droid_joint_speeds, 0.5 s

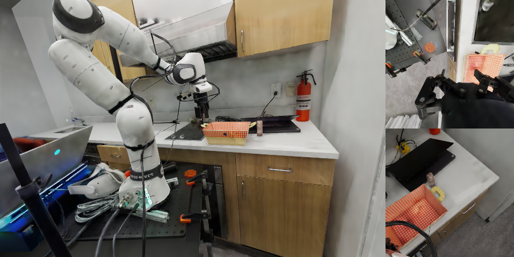R joints 22 -34 30 -158 25 132 51, 239 303 369, 4 13 -99, 33 94 13, 88. Camera 268 -541 573, -11 96 -27, 99 8 -13

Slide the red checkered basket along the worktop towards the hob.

[0.03, -0.10, 0.01, -0.04, 0.03, -0.05, 0.03, 0.00]
